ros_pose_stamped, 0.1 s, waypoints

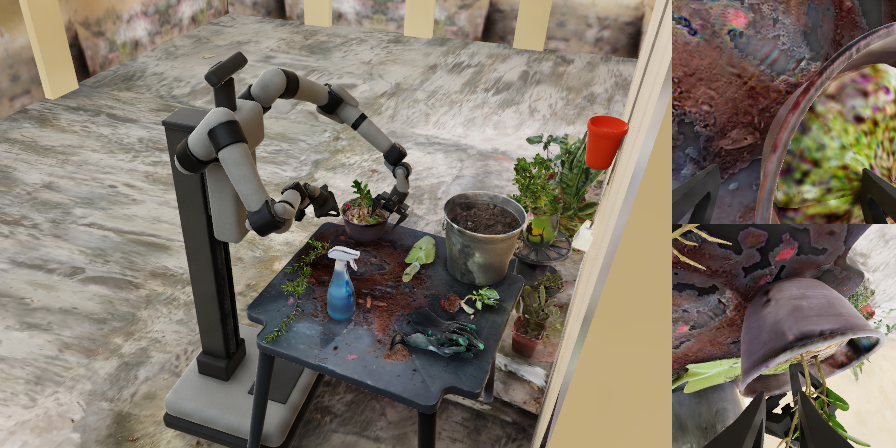R 248 189 149, 42 53 -74, -47 82 33, 19. L 384 279 81, -38 -31 -87, -93 11 36, 81. Camera 807 -1468 1299, -26 78 -56, 95 32 0
right_pose: {position: {x: 0.2484, y: 0.1893, z: 0.1494}, orientation: {x: -0.185, y: 0.914, z: 0.234, w: 0.276}}
right_gripper: {position: 0.0190}
left_pose: {position: {x: 0.3839, y: 0.2795, z: 0.0808}, orientation: {x: 0.666, y: -0.702, z: -0.016, w: 0.252}}
left_gripper: {position: 0.0809}

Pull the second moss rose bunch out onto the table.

right_pose: {position: {x: 0.2573, y: 0.2267, z: 0.1575}, orientation: {x: -0.100, y: 0.919, z: 0.208, w: 0.319}}
right_gripper: {position: 0.0204}
left_pose: {position: {x: 0.3778, y: 0.2804, z: 0.0717}, orientation: {x: 0.668, y: -0.700, z: -0.025, w: 0.251}}
left_gripper: {position: 0.0801}
